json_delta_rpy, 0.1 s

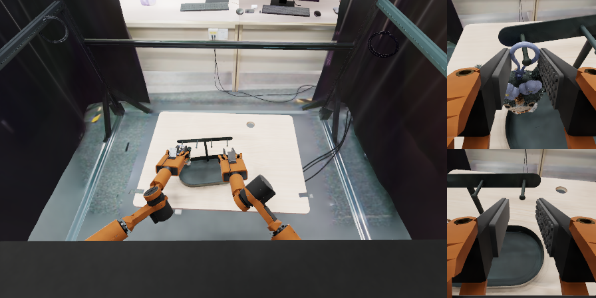R 553 -19 212, 86 9 -50, 11 -99 0, 27. L 596 186 176, 86 -9 -50, -10 -99 -1, 26. Base. Camera 58 -1 932, 58 0 -82, 0 -100 -1

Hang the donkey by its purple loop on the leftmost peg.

{"right": {"position": {"x": 2.3, "y": 0.7, "z": 0.4}, "rotation": {"roll": 0.1, "pitch": -0.2, "yaw": -0.3}, "grip": 0.36}, "left": {"position": {"x": 1.5, "y": 0.1, "z": -0.7}, "grip": 0.30}}
